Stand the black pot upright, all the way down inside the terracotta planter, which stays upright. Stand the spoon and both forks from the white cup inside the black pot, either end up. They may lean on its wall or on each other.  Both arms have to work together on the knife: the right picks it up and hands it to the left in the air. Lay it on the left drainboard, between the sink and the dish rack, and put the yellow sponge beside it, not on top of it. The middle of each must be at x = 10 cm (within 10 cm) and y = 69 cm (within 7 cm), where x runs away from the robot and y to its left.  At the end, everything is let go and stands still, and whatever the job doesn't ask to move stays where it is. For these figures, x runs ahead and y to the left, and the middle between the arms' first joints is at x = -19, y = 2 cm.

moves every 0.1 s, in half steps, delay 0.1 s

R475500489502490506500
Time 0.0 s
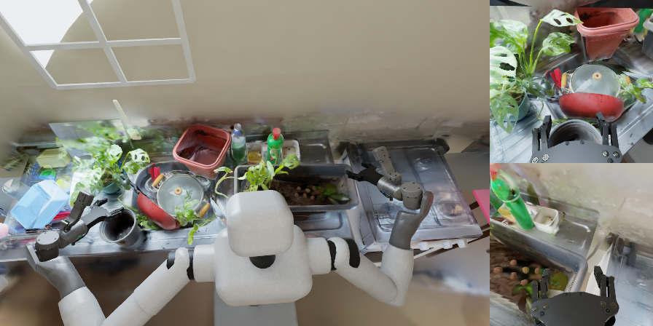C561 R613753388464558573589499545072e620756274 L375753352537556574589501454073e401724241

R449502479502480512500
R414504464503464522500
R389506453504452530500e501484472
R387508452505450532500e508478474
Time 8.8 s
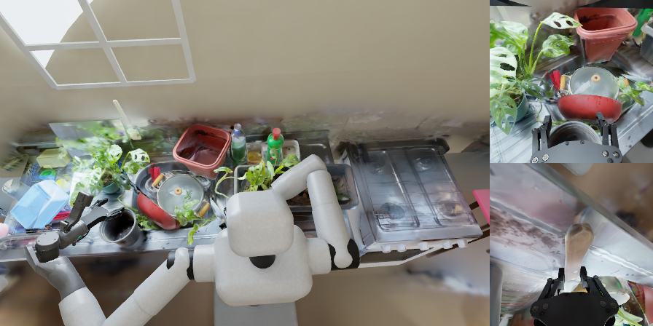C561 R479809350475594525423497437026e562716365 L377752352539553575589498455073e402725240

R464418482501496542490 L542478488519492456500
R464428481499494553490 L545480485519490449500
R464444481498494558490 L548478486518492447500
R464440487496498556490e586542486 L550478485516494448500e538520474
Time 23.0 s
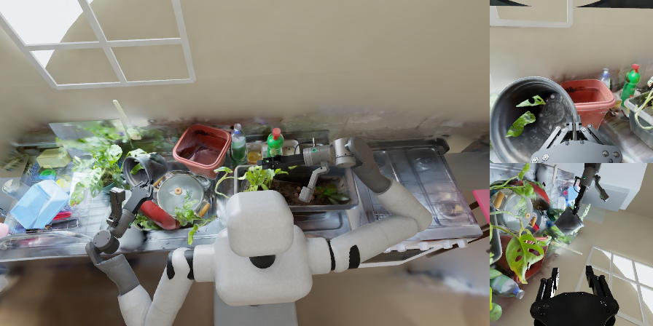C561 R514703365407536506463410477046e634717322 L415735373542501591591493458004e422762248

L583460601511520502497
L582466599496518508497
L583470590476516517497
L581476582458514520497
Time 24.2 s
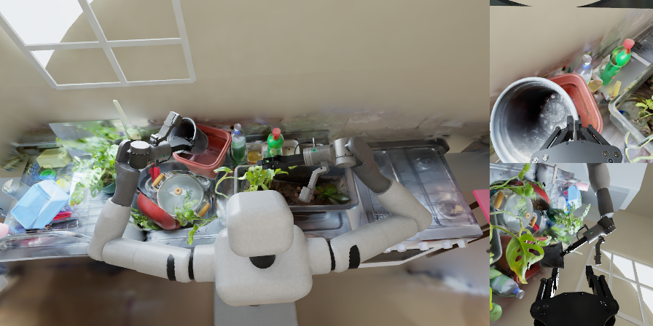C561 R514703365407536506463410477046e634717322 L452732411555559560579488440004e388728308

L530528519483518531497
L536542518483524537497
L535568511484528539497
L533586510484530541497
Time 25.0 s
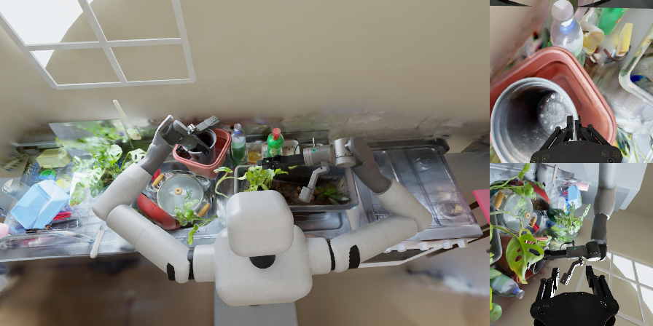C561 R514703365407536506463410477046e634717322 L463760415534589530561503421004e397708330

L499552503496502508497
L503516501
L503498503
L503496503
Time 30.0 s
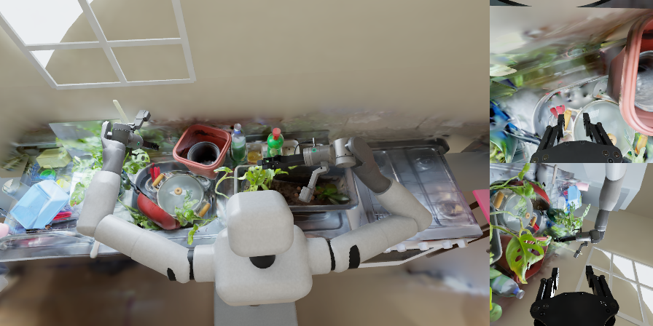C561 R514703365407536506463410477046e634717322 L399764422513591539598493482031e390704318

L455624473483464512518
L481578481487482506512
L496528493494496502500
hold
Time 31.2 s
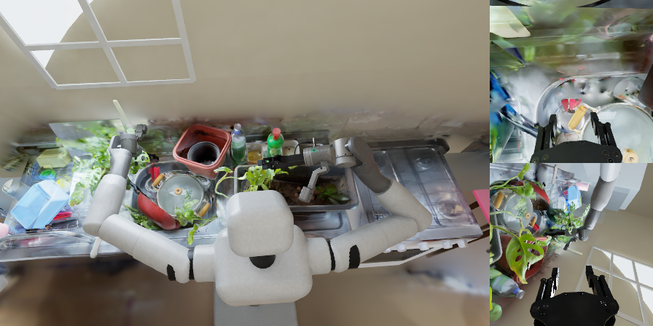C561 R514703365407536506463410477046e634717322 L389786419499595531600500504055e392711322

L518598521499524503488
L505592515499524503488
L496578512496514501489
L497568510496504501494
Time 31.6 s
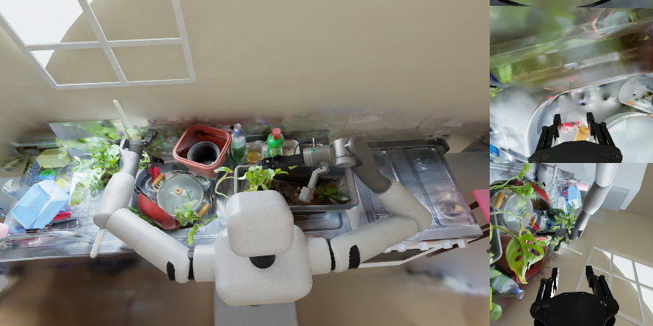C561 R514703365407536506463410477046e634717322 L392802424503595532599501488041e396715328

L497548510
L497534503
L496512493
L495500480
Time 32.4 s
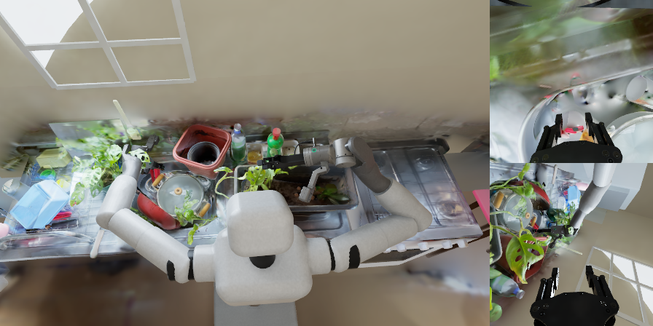C561 R514703365407536506463410477046e634717322 L391810421503595531599501487038e396717328

L501492496500500500494
L499496498500500500494
L500498500500500500488
L500498500500500500488
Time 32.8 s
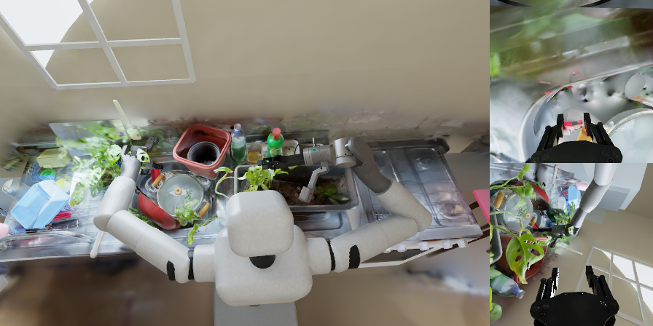C561 R514703365407536506463410477046e634717322 L391809420503595531599501487032e395717327

L500498500500500500488
L500498500500500500488
L500498500500500500494
L500498500500500500494
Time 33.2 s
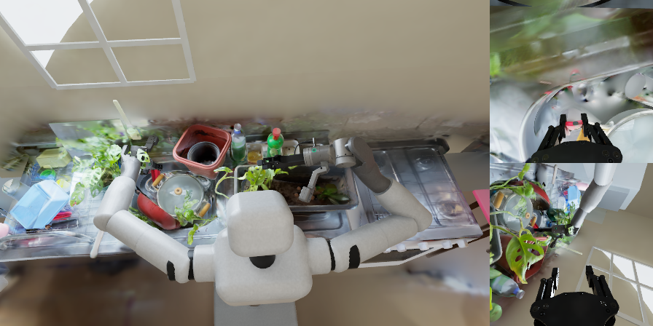C561 R514703365407536506463410477046e634717322 L391809420503595531599501487024e395717327

L500500500500500500494
L500500500500500500504
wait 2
L500500500500500500514
L500500500500500500506
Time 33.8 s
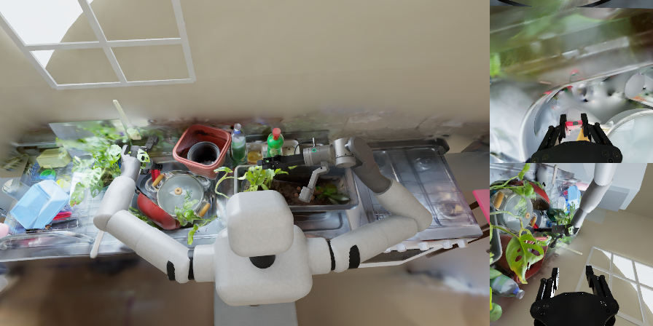C561 R514703365407536506463410477046e634717322 L391809420503595531599501487025e395717327

hold
hold
hold
hold
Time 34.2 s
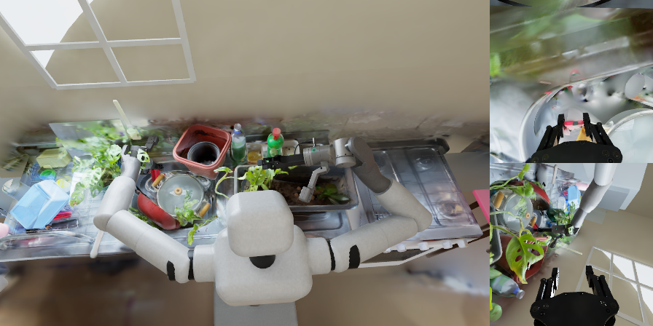C561 R514703365407536506463410477046e634717322 L391809420503595531599501487031e395717327

hold
L501502510
L503506522
L504512530
L504516530
L497514522500500500494
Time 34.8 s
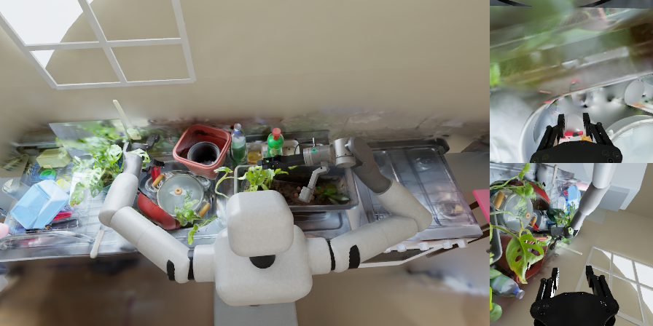C561 R514703365407536506463410477046e634717322 L392809425503595531599501487031e398718331

L492512515500500500494
L487512500499500503493
L493512492499500503495
L494506481
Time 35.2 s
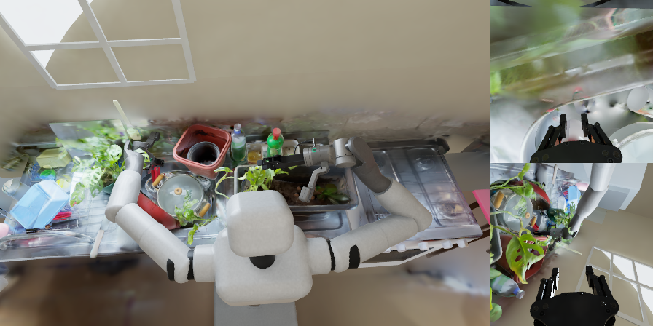C561 R514703365407536506463410477046e634717322 L391811427503595531599501487024e400719334

L495500474
L495492474
L498488475
L498488482
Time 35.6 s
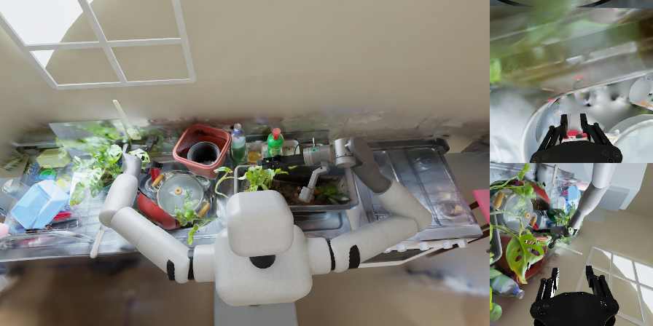C561 R514703365407536506463410477046e634717322 L390811422503595531599502487022e397718330

L499492485
L500496494500500500494
L499498498500500500494
L500500500500500500489
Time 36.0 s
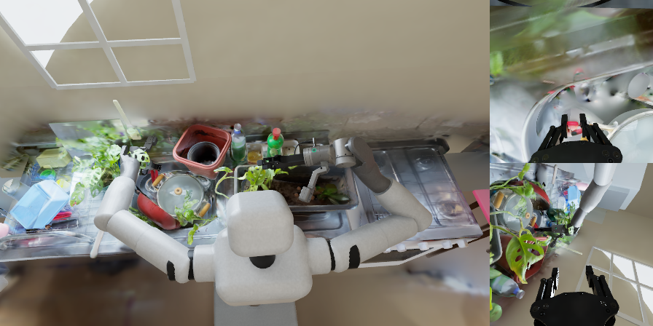C561 R514703365407536506463410477046e634717322 L390809420503595531599502487018e395717327

L500500500500500500491
L502500499500500500492
L502500499500500500495
L500500500500500500495
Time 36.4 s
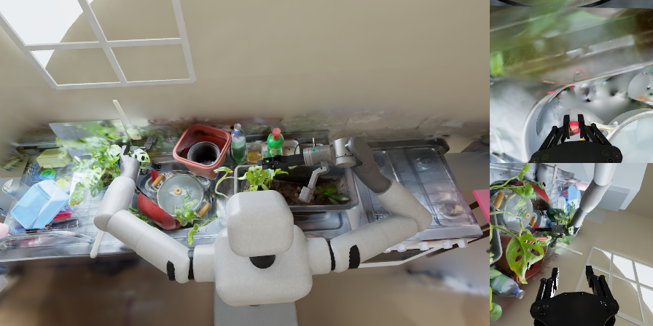C561 R514703365407536506463410477046e634717322 L390809420502595531599502487014e395717327

L500500500500500500504
hold
hold
hold
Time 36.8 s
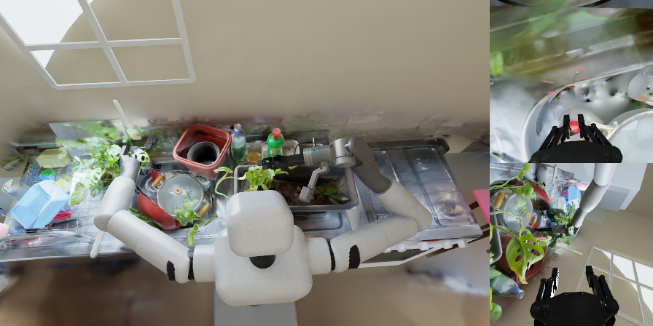C561 R514703365407536506463410477046e634717322 L390809420503595531599502487014e395717327

L499494503500496500500
L495490504500492500500
L491478510500482500500
L486466513500476500500
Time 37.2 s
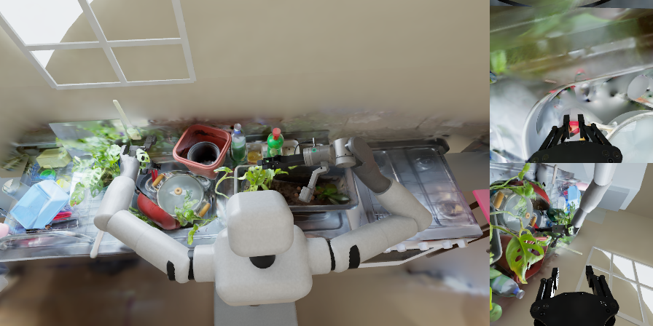C561 R514703365407536506463410477046e634717322 L389808420501595531600501492014e395717327

L486460515502474499500
L487460517502472499500
L491476511500482500500
L497492505
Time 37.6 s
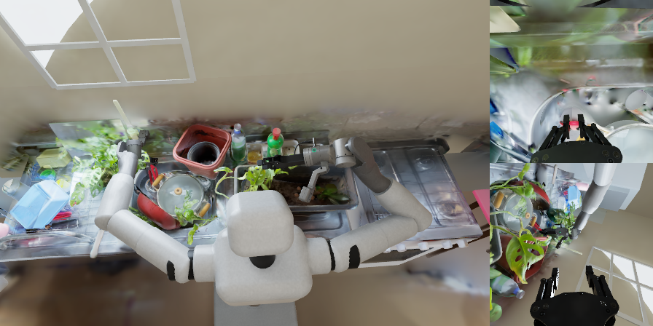C561 R514703365407536506463410477046e634717322 L386801423496595531599501510014e395717327

hold
hold
hold
hold
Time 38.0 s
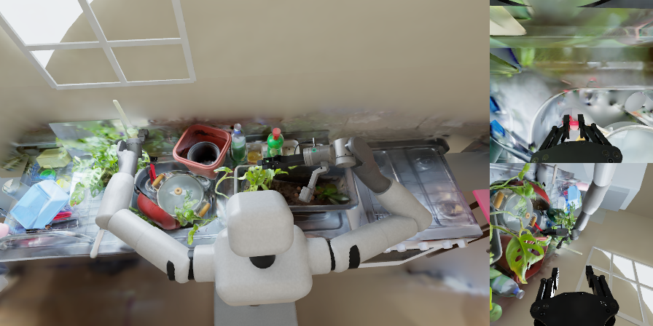C561 R514703365407536506463410477046e634717322 L386800423495595530599501512014e396717328

L497484505503500503500
L496466508504498507500
L492434515506496511500
L493416522508494512500
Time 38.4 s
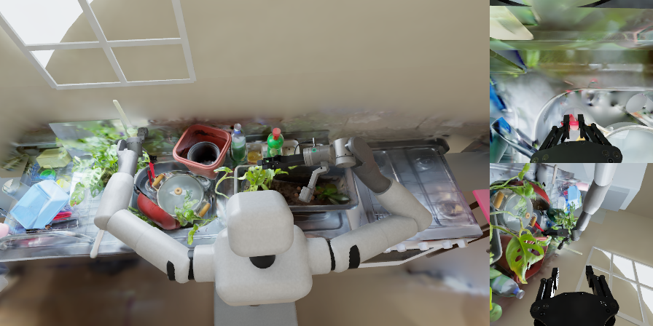C561 R514703365407536506463410477046e634717322 L385796424491595531599505513014e395715327

L500398525515508512500
L509394520517522511500
L522398514517536507500
L530408509518546504500
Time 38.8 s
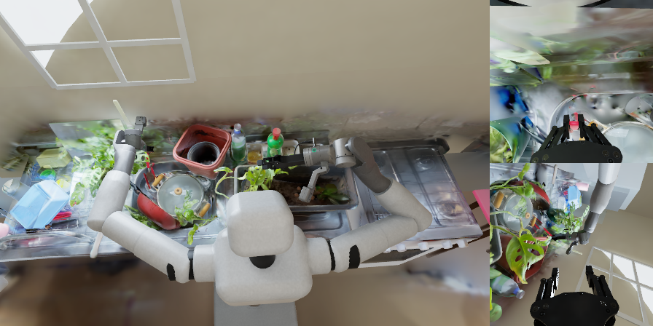C561 R514703365407536506463410477046e634717322 L386777428487590541599512504014e393710324

L544400500509544501500
L557388500502540499500
L566376507500536500500
L566378503498532501500
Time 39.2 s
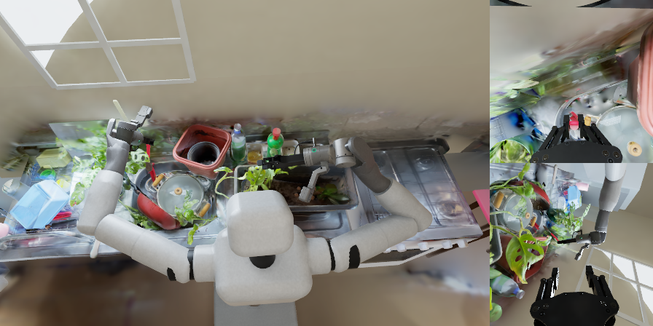C561 R514703365407536506463410477046e634717322 L396757428501588547596513474014e391702320

L566378503496528499500
L565380503494526500500
L572386507494526502500
L580392507494526502500
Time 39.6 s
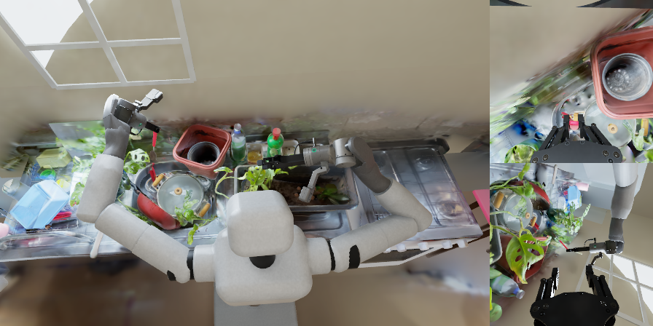C561 R514703365407536506463410477046e634717322 L411734428512590541588509454014e398688324

L595412506494522502500
L604428507494518502500
L617466509494516500500e568454534
L622494511494514500500e562470534
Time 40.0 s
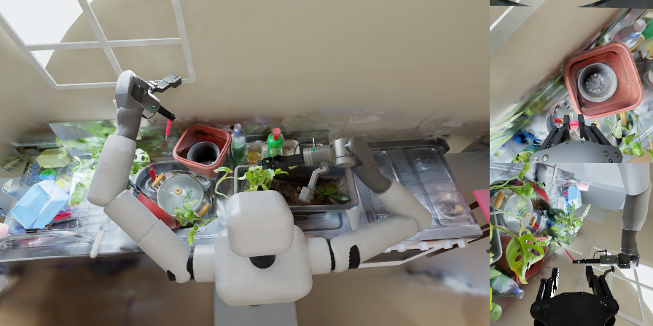C561 R514703365407536506463410477046e634717322 L432719429519592534580506440014e410676331

L608540512497516499500
L604570513504520492500
L585604509506522485500
L570618506509524482500
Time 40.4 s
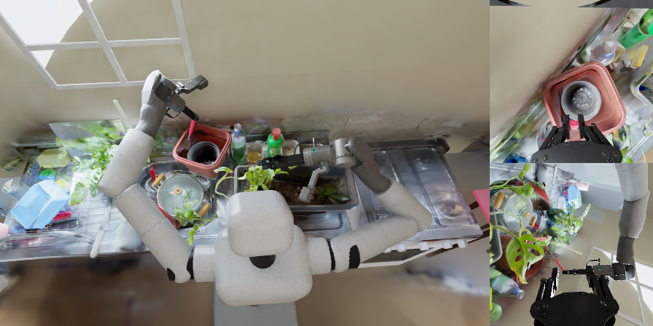C561 R514703365407536506463410477046e634717322 L454727432526591533572504431014e414678336

L551628506511524483500
L547628503511524483500e467576503
L536618500508518487500
L525610500503512490500
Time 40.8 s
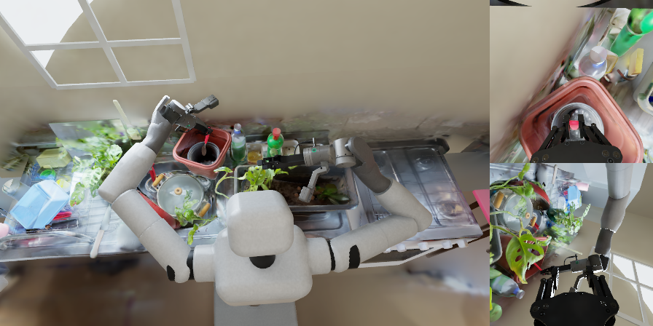C561 R514703365407536506463410477046e634717322 L465750434541584535560504420014e407693338

L517596501501508496500
L511588501
L506566500e501542508
L502548499e499536504
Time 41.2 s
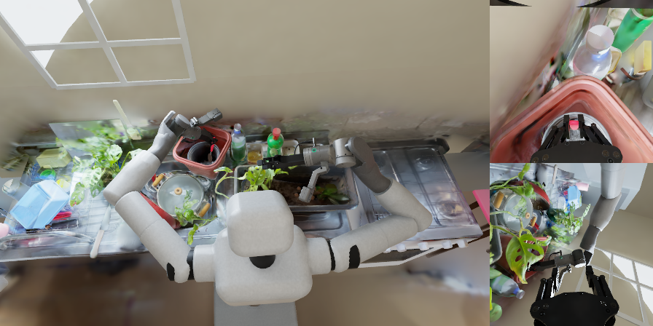C561 R514703365407536506463410477046e634717322 L468768435545582535556504418014e406702340

L503522501
L498508501
L496506499
L496506499
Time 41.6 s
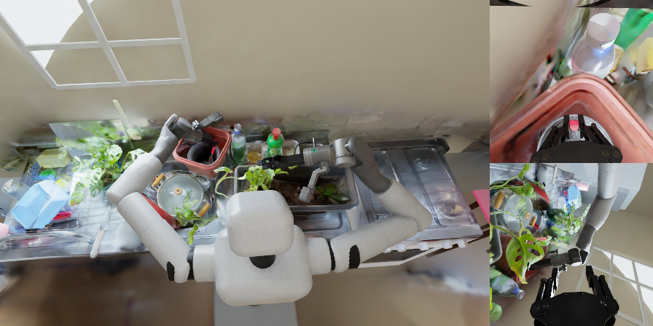C561 R514703365407536506463410477046e634717322 L469772435546582534556503417014e406706340

L496506499
L496506499
L496506499
L497506499
L497506499500498500514
L497506499500498500510
L499502496498500501507
L504494501
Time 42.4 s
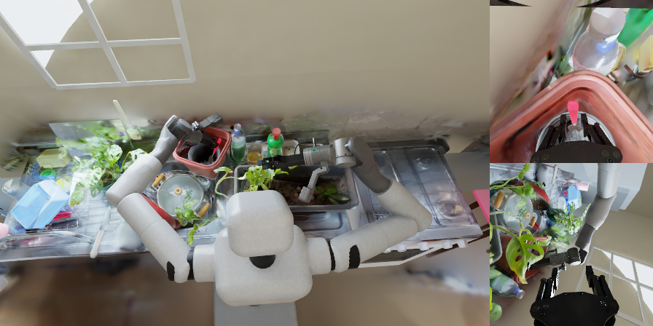C561 R514703365407536506463410477046e634717322 L468773435545582534557503418024e406706340

L503494503
L501496502
L495474497
L489454491
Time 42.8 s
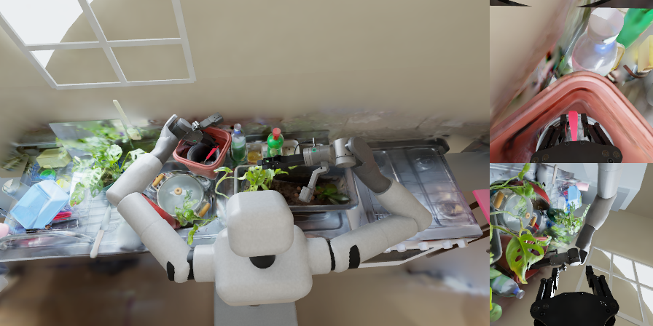C561 R514703365407536506463410477046e634717322 L468773435545583534557503418024e406706340

L466420486501496497500
L449402481499492498500
L416414488497480497500
L396440491494472496500e464498457
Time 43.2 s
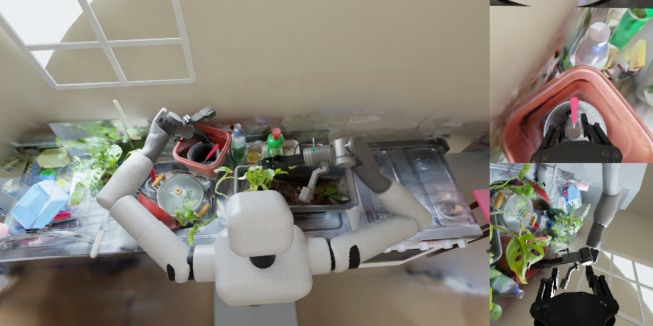C561 R514703365407536506463410477046e634717322 L460758431544583535561501420024e402701335

L377466491492464494500e464512455
L377476491491462492500
L373494488490458495500
L373502488492454494500
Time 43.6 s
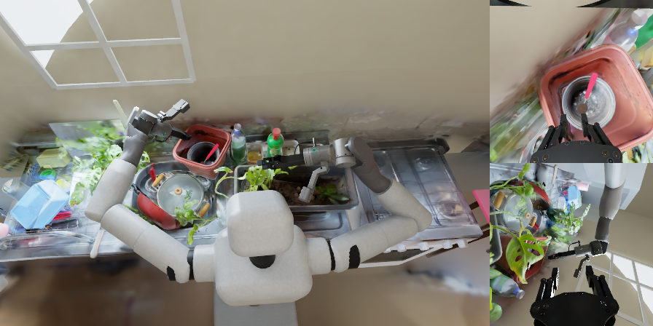C561 R514703365407536506463410477046e634717322 L436751429538584540578494438024e395701326

L378524484490452497500
L384544480489450498500
L397568476486454503510
L404582473483456506510
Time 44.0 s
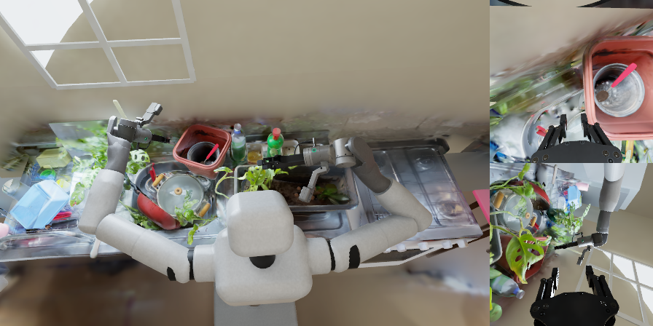C561 R514703365407536506463410477046e634717322 L412757426524586545595490469025e391705319

L420596470480462509518
L423604467479466513512
L431610464477472514520
L439612464477474514514
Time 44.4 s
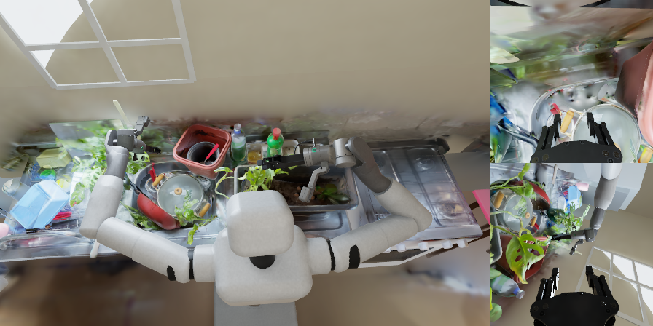C561 R514703365407536506463410477046e634717322 L395775421506592538600495497045e390710318

L468570479486484509509
L490528491494496502500
hold
hold
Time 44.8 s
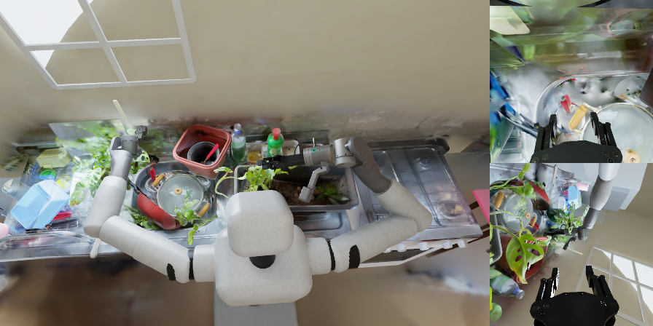C561 R514703365407536506463410477046e634717322 L389786417498595531600500506056e391713320

hold
hold
L482538502499494503494
L463572502499488504494
L472594499497486503488
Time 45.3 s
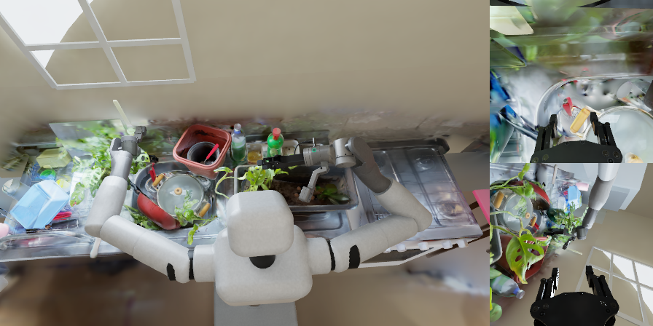C561 R514703365407536506463410477046e634717322 L388788418497595531600500507055e391713321

L490594501499484503488
L502580499499492503488
L501564489498498501490
L499542492498500501493
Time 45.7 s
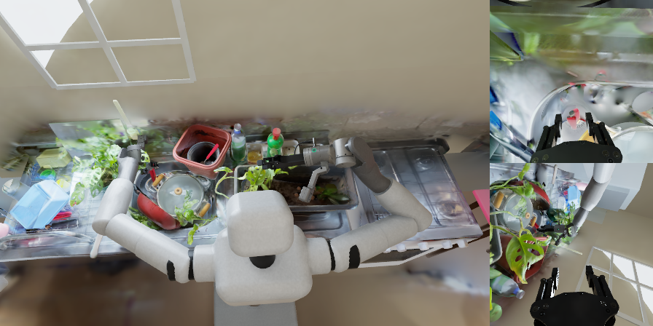C561 R514703365407536506463410477046e634717322 L384807419492595531599503516038e393719324

L500530494
L502516499500500500488
L499506498500500500494
L499502498500500500488
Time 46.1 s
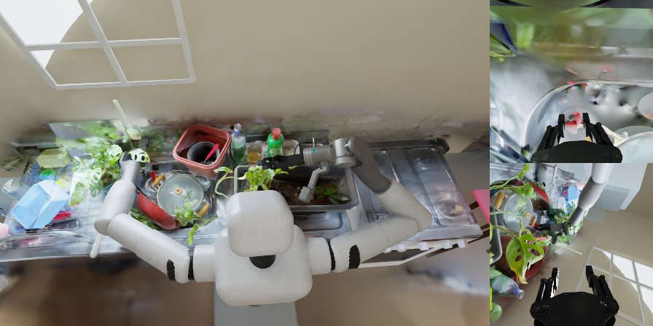C561 R514703365407536506463410477046e634717322 L384812418492595530599503517027e394721325

L500500500500500500488
L500500500500500500488
L500500500500500500490
L500500500500500500492
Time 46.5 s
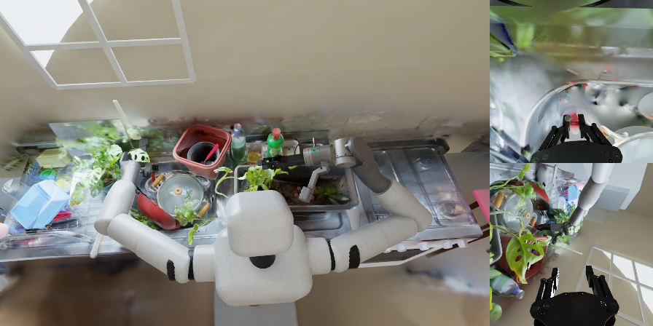C561 R514703365407536506463410477046e634717322 L384812418492595530599503517015e394721325

L500500500500500500495
L500500500500500500495
L500500500500500500504
hold
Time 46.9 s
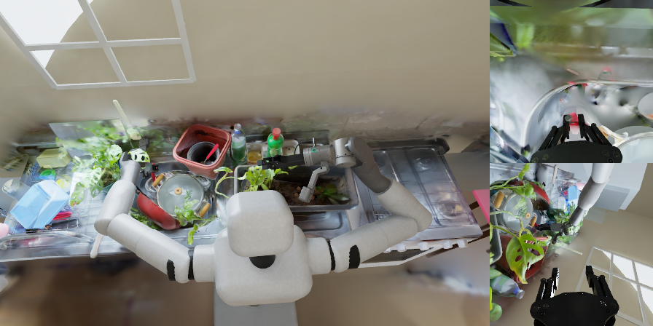C561 R514703365407536506463410477046e634717322 L384812418492595530599503517015e394721325

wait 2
L501488502
L500476506
L500454513503500501500
L502438518505500503500
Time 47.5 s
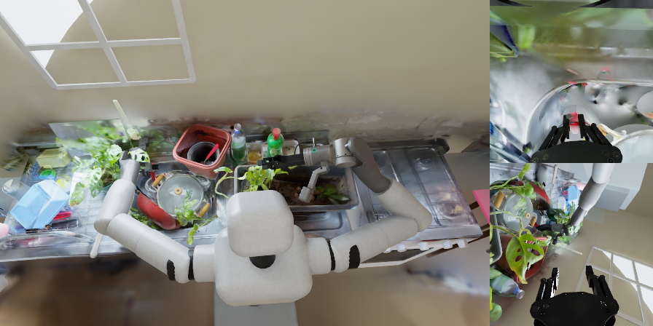C561 R514703365407536506463410477046e634717322 L384809418491595529599504516015e394720325

L503456516
L503482509
hold
hold
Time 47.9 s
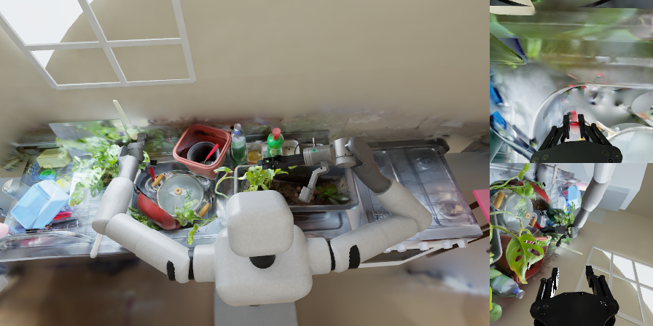C561 R514703365407536506463410477046e634717322 L384803420491594531599504516015e393718324

L500480506503500501500
L500462513503502503500
L499432523506506504500
L498414530508508506500
L509392533515514506500
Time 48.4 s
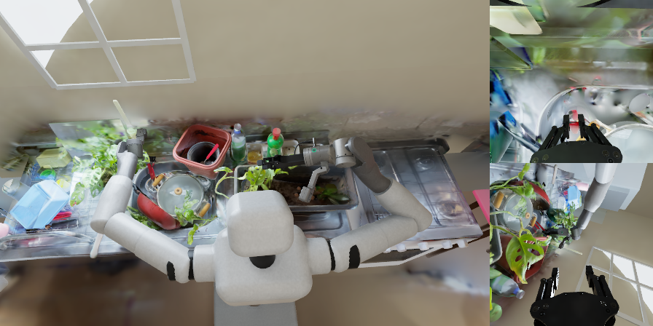C561 R514703365407536506463410477046e634717322 L384796422489594532599506515015e393716324

L516382528516520505500
L529372524522524501500
L538366519523526499500
L544364517523518492500
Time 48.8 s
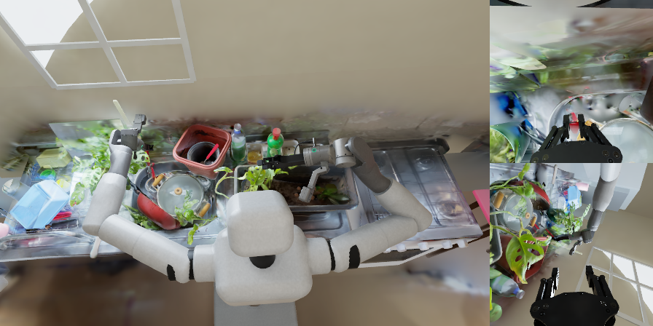C561 R514703365407536506463410477046e634717322 L388771428493589546600508500015e391709320

L546362518521508487500
L546364518518506485500
L545364521520506485500
L554366522520506485500
